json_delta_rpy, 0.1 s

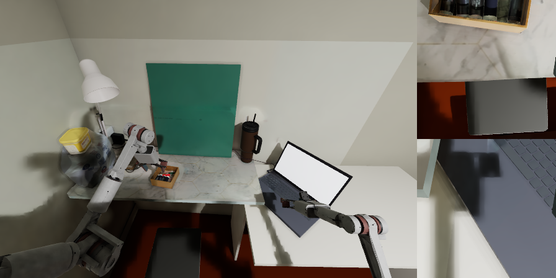R 581 -387 107, 73 2 -68, 1 -100 -2, 78. L 706 244 177, 33 -3 -94, -9 -100 0, 78. Base. Camera 110 -2 774, 82 -2 -57, -2 -100 0

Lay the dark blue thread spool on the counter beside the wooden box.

{"base": {"forward": 4.5, "left": -2.5, "turn_left": 0.0}}
